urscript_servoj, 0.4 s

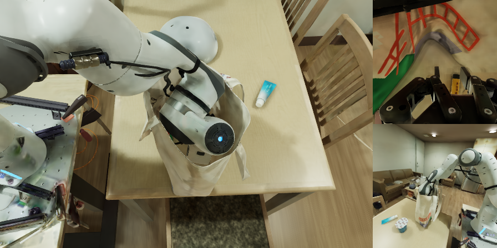R joints -6 38 8 -118 42 139 22, 523 104 61, -14 51 -85, 84 51 17, 40. Camera 491 -294 876, 1 45 -89, 100 -3 0
servoj([-0.1133, 0.6595, 0.1443, -2.0629, 0.7261, 2.4315, 0.3824])
rq_move(139)

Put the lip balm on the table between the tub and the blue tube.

servoj([-0.1194, 0.6675, 0.1501, -2.0612, 0.7295, 2.4380, 0.3761])
rq_move(138)
